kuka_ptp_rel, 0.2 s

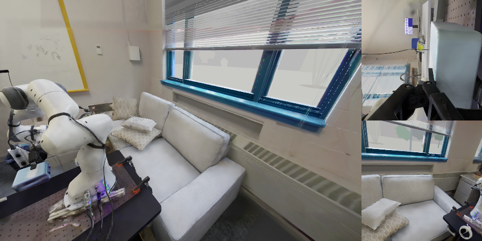R joints 110 55 0 -95 26 67 104, -249 273 421, -9 -99 -6, 1 6 -100, 43. Camera -13 -613 1000, 63 64 -44, 73 -69 4

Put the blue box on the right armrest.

PTP_REL {A1 0.01, A2 -0.09, A3 -0.02, A4 -0.05, A5 0.00, A6 0.00, A7 -0.01}
GRIP(2.2)
